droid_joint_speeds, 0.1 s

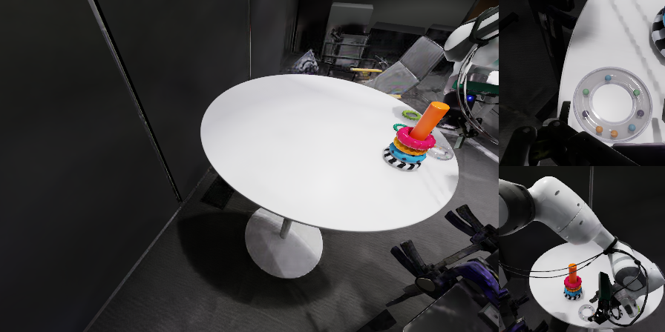R joints -27 56 -9 -80 18 92 8, 459 -257 28, -44 53 -73, 77 64 0, 88. Camera 281 530 447, 62 -31 -73, -43 -90 1

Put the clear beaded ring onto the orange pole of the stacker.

[0.01, 0.00, 0.01, -0.08, 0.01, 0.08, -0.01, 0.00]
